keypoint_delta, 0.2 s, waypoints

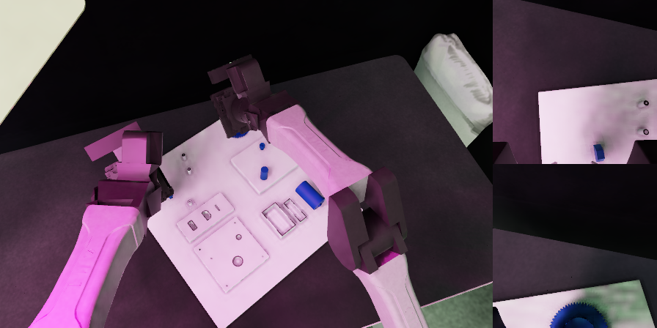R -20 728 494, -34 73 60, 87 0 49, 50. L -192 681 293, -30 78 55, 85 -4 53, 32. Camera 757, 0 88 47, 100 0 0

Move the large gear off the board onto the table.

R499499500504498503496498499 L525497522503528459515525457
